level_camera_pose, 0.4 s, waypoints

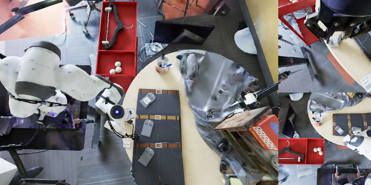R -103 1185 115, 1 100 0, 87 -1 -50, 39. Camera 1197, 0 97 24, 100 0 0
R474796279501600500587499450039

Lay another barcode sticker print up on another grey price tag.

R478786277501600500588499452028
